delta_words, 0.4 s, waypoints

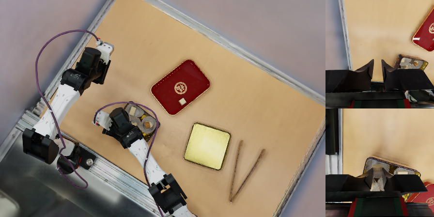R -199 1436 123, -55 81 21, 35 -1 94, 29. L -252 1315 335, 21 87 45, 91 0 -41, 27. Camera 1485, 0 99 14, 100 0 0

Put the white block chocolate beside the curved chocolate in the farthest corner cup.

R left 2 down 17 away 1 tipright 1 close 11 L tipaway 0 open 1
